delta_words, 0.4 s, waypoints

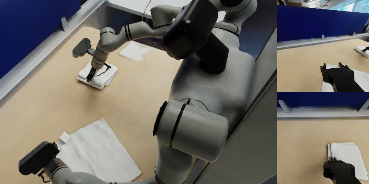R -234 831 712, -38 91 17, 41 0 91, 9. L -337 743 294, -61 57 55, 67 -1 74, 64. Camera 878, 0 80 60, 100 0 0

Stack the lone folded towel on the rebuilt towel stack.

R up 1 ccw 1 open 28
